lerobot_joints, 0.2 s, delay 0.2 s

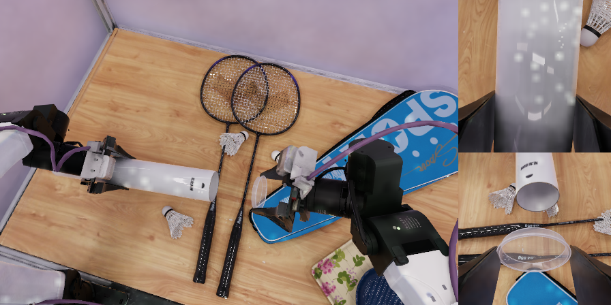R joints 26 90 68 -20 -59 -36, 290 -18 213, -1 94 -34, 100 1 -2, 65. L joints 22 96 61 -70 57 119, 280 286 103, 19 -82 -54, -98 -12 -16, 64. Camera 145 6 745, 36 10 -93, 28 -96 0
{"right_j1.pos": 25.7, "right_j2.pos": 89.5, "right_j3.pos": 68.2, "right_j4.pos": -20.3, "right_j5.pos": -58.9, "right_j6.pos": -35.7, "right_grip.pos": 75, "left_j1.pos": 21.7, "left_j2.pos": 95.7, "left_j3.pos": 61.0, "left_j4.pos": -70.2, "left_j5.pos": 56.6, "left_j6.pos": 118.9, "left_grip.pos": 73}

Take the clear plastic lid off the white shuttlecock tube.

{"right_j1.pos": 25.7, "right_j2.pos": 88.9, "right_j3.pos": 67.9, "right_j4.pos": -20.8, "right_j5.pos": -59.5, "right_j6.pos": -36.1, "right_grip.pos": 27, "left_j1.pos": 21.7, "left_j2.pos": 96.1, "left_j3.pos": 61.1, "left_j4.pos": -71.0, "left_j5.pos": 56.7, "left_j6.pos": 119.5, "left_grip.pos": 27}
